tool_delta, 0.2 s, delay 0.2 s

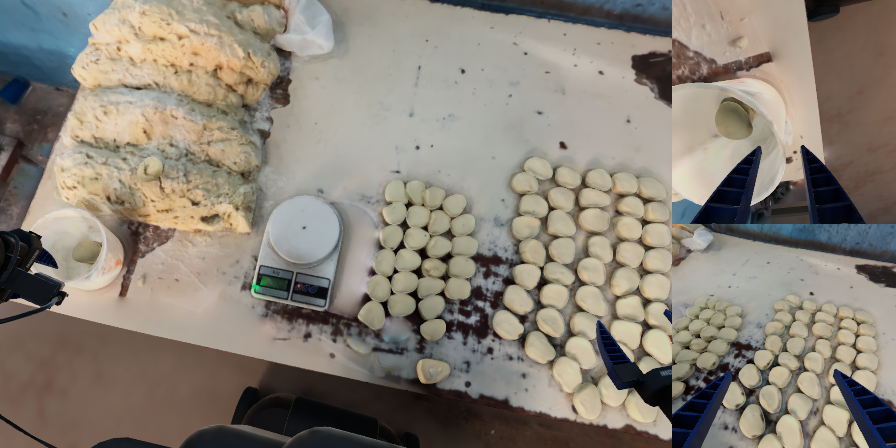R 451 679 45, -13 57 81, 99 0 16, 102. L -516 772 135, 0 100 1, -39 1 -92, 39. Camera 892, 0 96 29, 100 0 0

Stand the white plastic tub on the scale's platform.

L502502521500500501461
